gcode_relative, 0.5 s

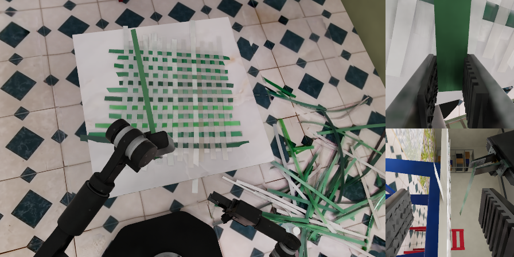R 248 -191 -1, 69 73 1, 0 -1 100, 44. L 409 -40 70, -1 -32 -95, -5 -95 32, 16. Camera 190 33 969, 29 -21 -93, -26 -96 14

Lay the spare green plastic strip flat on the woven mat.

T1 G91 G1 X-6.1 Y-5.8 Z0.0 A-0.3 B-0.2 C0.5 S43.5
T2 G91 G1 X-7.8 Y-69.9 Z-27.7 A-2.3 B0.0 C-0.6 S0.0
